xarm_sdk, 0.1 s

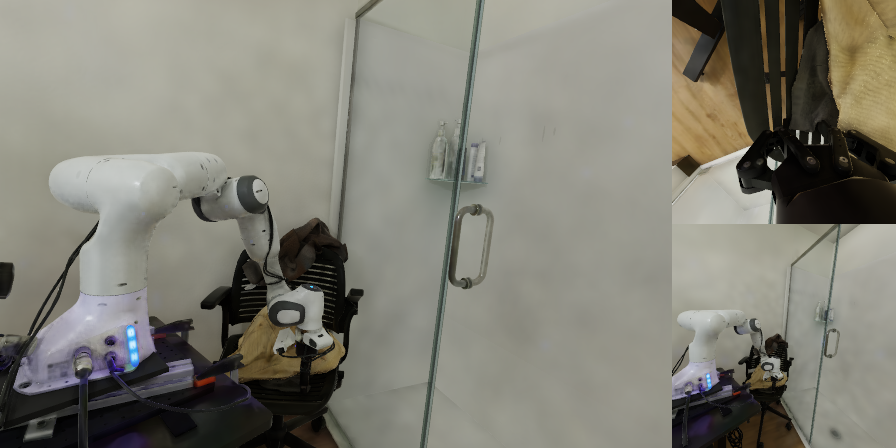R 556 30 -171, -1 1 -100, 73 68 0, 58. Camera -196 -744 518, 73 67 -12, 68 -73 7
arm.set_servo_cartesian([556.2, 29.5, -171.3, 180.0, -0.5, 132.9])
arm.set_gripper_position(558)

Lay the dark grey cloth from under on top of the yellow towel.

arm.set_servo_cartesian([556.7, 29.4, -171.4, 179.9, -0.4, 132.9])
arm.set_gripper_position(562)
